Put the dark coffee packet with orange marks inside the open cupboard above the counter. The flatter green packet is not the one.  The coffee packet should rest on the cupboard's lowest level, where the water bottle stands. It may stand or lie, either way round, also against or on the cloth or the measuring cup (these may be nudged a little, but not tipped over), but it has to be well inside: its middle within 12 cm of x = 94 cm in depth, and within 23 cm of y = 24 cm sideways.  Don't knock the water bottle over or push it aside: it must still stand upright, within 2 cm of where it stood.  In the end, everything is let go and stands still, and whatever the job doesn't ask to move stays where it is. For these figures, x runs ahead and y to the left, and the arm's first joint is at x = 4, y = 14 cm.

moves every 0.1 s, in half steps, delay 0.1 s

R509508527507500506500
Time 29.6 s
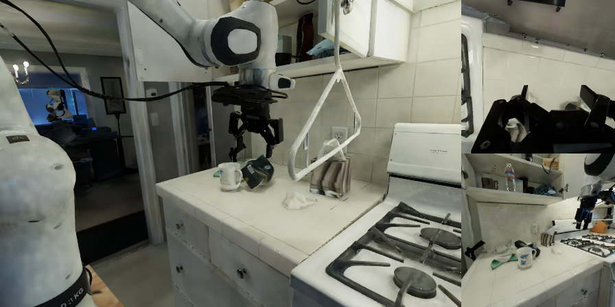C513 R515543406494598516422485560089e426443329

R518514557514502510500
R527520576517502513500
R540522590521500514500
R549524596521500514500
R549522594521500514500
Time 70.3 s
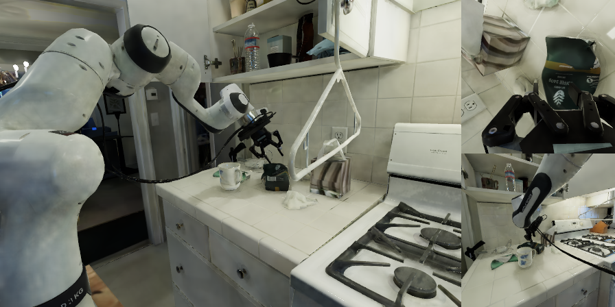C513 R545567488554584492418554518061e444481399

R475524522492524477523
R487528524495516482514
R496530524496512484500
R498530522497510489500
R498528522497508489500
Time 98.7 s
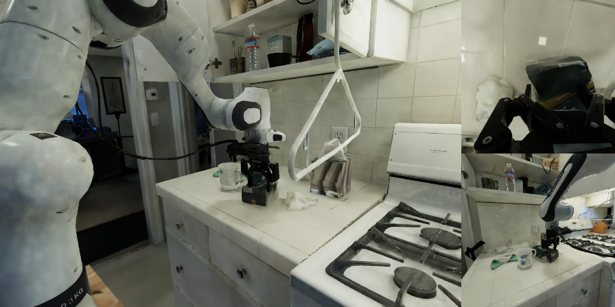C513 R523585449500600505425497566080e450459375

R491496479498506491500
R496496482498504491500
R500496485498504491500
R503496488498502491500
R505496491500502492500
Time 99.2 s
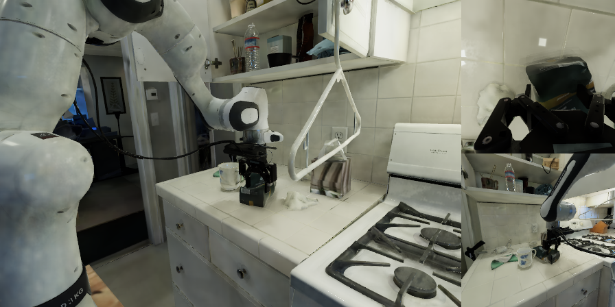C513 R521585447500600504426497567080e448458373

R505496491500502492500
R504496493500502494500
R502496494
R501498496
hold
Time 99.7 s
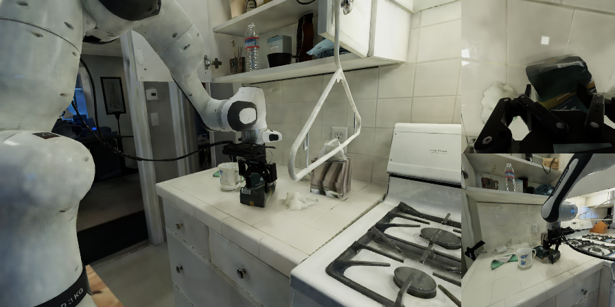C513 R521584446504600504426500568080e447457373

hold
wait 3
R491500487
R481500470
R473500455
R465500447
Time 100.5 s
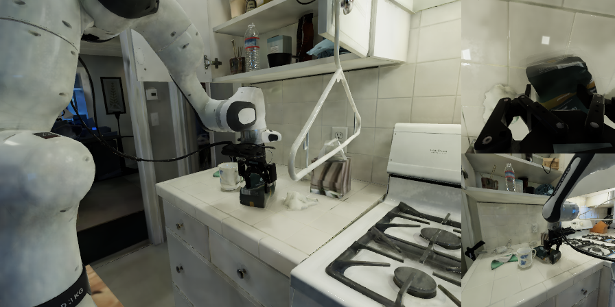C513 R521584444504600504426500568080e447456371

R460498441
R456498440
R459498445
R461498452
R472498467
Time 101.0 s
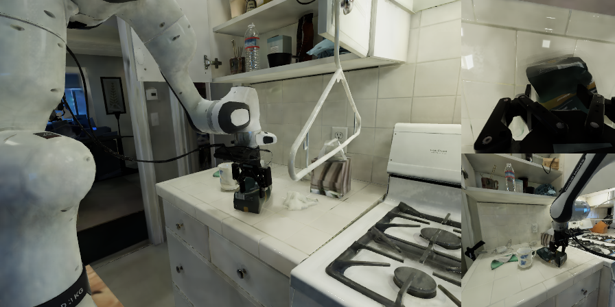C513 R515584435504600504426500568080e444452365

R474500472
R480500476
R482500476
R486500482
R488500484
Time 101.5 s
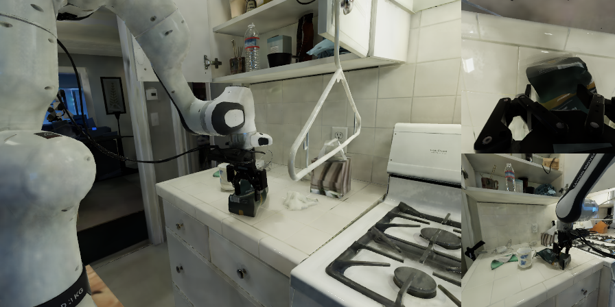C513 R511584430504600504426500568080e442449360

R488500484
R488500484
R486500482
R488500484
R491500489
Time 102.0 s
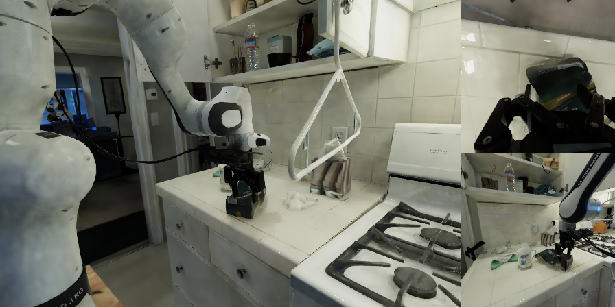C513 R509584428504600504426500568080e441448358

R496500493
hold
hold
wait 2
R490500499500506500500
R478500498500512500500
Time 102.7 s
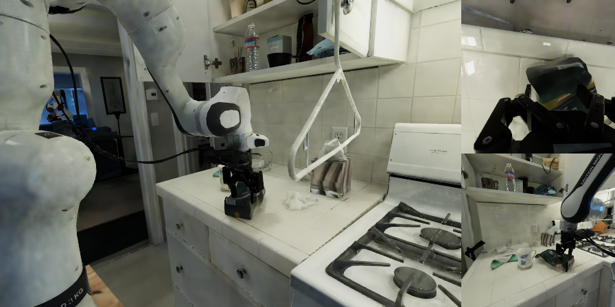C513 R508584426504600504427500568080e440448356

R466500495500518500500
R458500495500520500500
R457498490500520500500
R459498489500518500500
R463498484502514501500
